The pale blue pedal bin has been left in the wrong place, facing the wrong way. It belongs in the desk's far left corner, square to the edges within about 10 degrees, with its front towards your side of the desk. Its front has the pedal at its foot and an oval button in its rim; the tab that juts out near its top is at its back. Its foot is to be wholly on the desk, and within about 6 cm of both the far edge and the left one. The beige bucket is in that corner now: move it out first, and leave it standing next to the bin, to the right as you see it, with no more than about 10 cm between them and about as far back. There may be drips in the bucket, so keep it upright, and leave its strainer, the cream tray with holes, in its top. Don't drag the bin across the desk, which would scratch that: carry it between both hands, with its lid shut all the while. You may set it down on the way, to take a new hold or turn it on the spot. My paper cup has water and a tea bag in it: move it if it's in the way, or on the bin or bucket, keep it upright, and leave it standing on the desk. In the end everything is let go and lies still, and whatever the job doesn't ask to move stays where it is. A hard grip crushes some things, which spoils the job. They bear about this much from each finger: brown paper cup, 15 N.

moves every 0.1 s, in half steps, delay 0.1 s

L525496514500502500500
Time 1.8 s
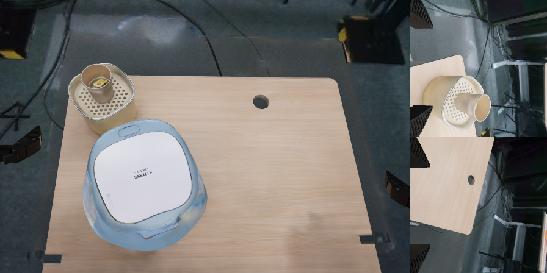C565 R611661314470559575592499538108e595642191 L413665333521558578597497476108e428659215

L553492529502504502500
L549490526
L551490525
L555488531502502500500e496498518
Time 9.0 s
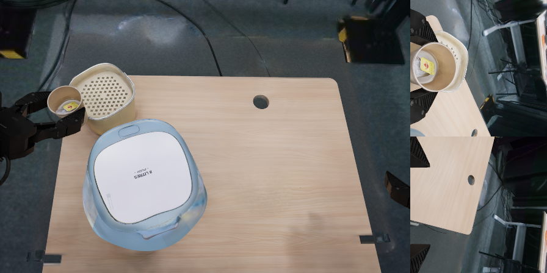C565 R611661314470559575592499538108e595642191 L437662338544556570585500447065e404650216

L482506456500510502500
L482504441502516500500
L473512430500516500500
L482510454498510500500
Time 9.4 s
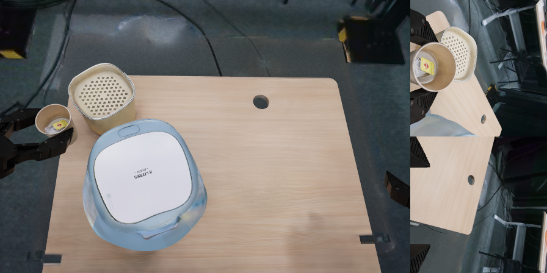C565 R611661314470559575592499538108e595642191 L433664327551555566579500439065e400647205

L492514455500512502500
L501518442502516500500
L497532430498518500500
L496522456498510500500
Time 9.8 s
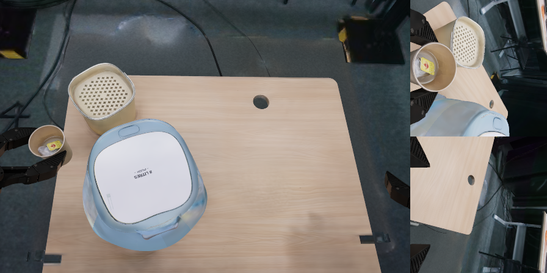C565 R611661314470559575592499538108e595642191 L433667316558555560572500431065e398644196

L500524458498510500500
L509526445500516500500
L508538433498518500500
L504524459498510500500
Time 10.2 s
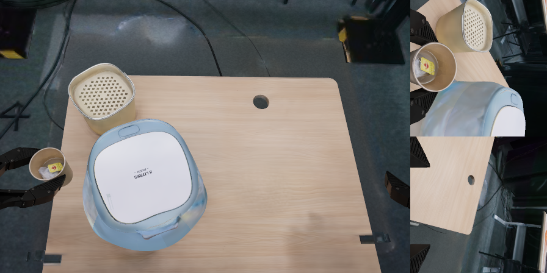C565 R611661314470559575592499538108e595642191 L434672306563556554564501424065e398641188

L504524459500510500500
L509526445502516500500
L508538431498516500500
L504524459498510500500
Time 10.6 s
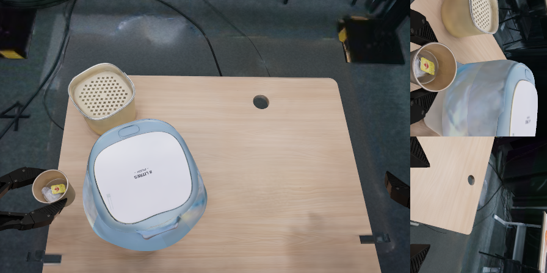C565 R611661314470559575592499538108e595642191 L435677296568556548557501418065e399639182

L504524459498510498500
L509528445500516500500
L510540433498516500500
L509548445498514498500
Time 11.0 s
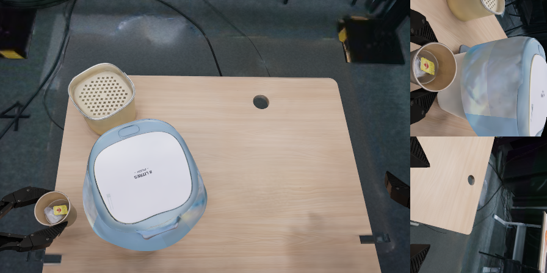C565 R611661314470559575592499538108e595642191 L437683286572556541548501413065e400637178

L508554459498510498500
L507550469498508500500
L508538475500506500500
L505520485e510508501
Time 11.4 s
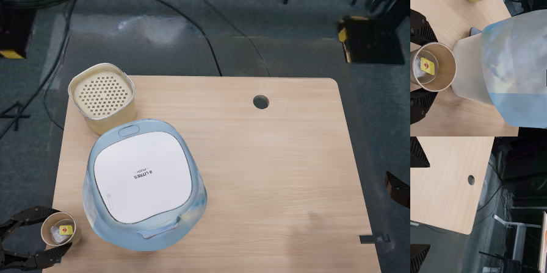C565 R611661314470559575592499538108e595642191 L438692279574556536543501410065e401637177

L503520494
L502520500
L502520502
L502516502
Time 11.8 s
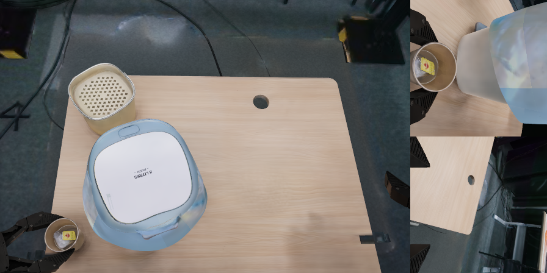C565 R611661314470559575592499538108e595642191 L438696278575556536543501410065e402638177

L502514502
L502512502
L502510502
L502510504
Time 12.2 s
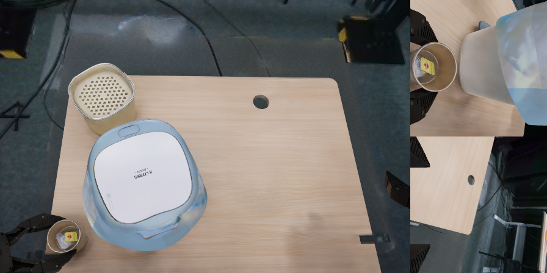C565 R611661314470559575592499538108e595642191 L438699278575556536543501410065e403639177

L502510504
L502506502
L500504500
hold
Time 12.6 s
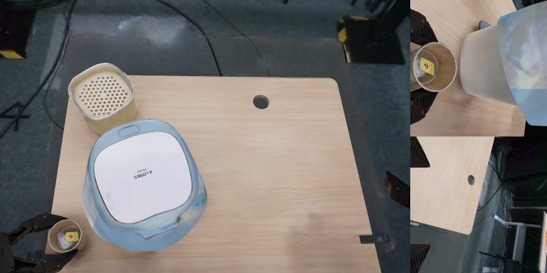C565 R611661314470559575592499538108e595642191 L439700278575556536542501409065e403639178

hold
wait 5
L500504500498500500525
L500504500498500500525
L500498502500502498521
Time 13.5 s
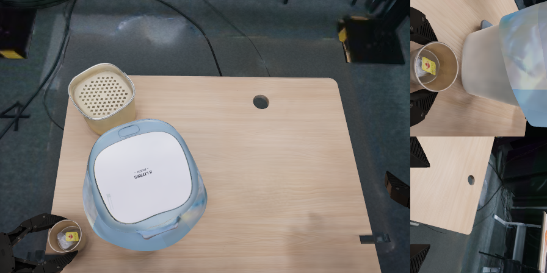C565 R611661314470559575592499538108e595642191 L438701278575556535543500410082e403639178

L500498502500502500509
hold
hold
hold
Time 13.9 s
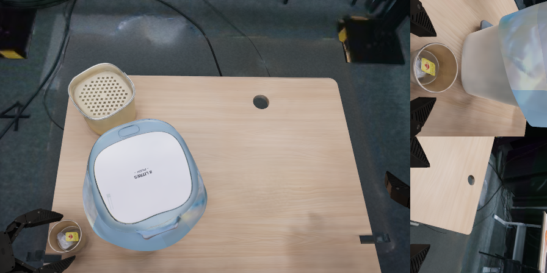C565 R611661314470559575592499538108e595642191 L438700278575556535542500409090e402639178

hold
L485464493
L471428487
L460410498502498502495
L461408510502496504495
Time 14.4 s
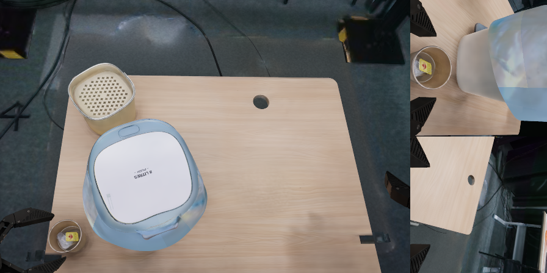C565 R611661314470559575592499538108e595642191 L434689277575556535543500409090e400636177

L476436538503494506495
L490468561505492508494
L499480572505492508494
L503480574505492508494
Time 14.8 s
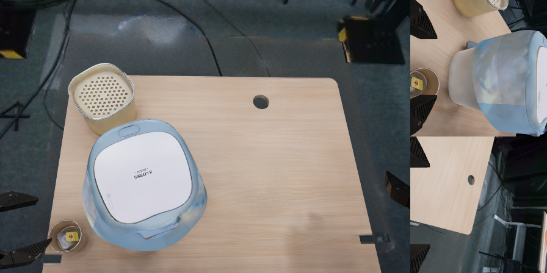C565 R611661314470559575592499538108e595642191 L431680287571558540548503412083e397635179

L505480574505492508494
L506484566505492506494
L510484567505494506494e499522548
L515484571503492506494e499522554
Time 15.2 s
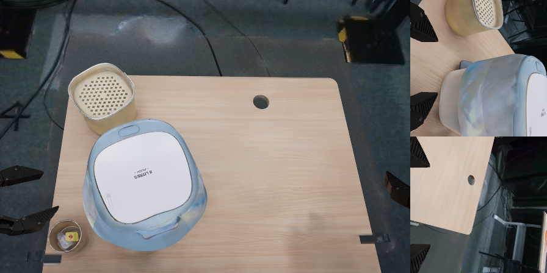C565 R611661314470559575592499538108e595642191 L431678301565561545552507415076e394638188

L519478575505492506494
L514486545504496504494
L518488542502496504494
L523488556501494506494
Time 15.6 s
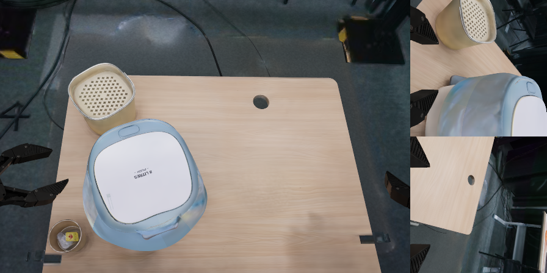C565 R611661314470559575592499538108e595642191 L434676312560562550557510418069e394641197

L530480563505494506494
L536482561505494506494
L540486561503494506494
L544482564505494506494
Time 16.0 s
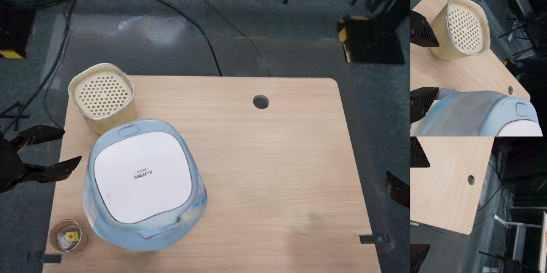C565 R611661314470559575592499538108e595642191 L440673325555564554560514421062e394643207

L530486541504498504494
L532486539502498502494
L533490549502494504494
L537486553504494504494
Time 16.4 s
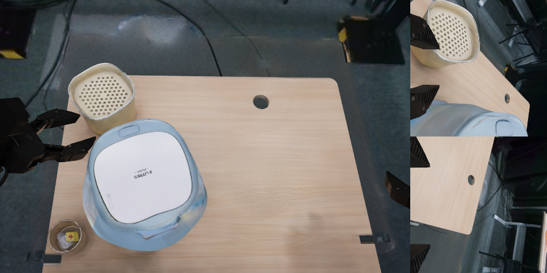C565 R611661314470559575592499538108e595642191 L446671334551565557563517424055e396644217

L527490534502498502494
L521492528500498502494
L517494529500496502494
L519492526502496502494
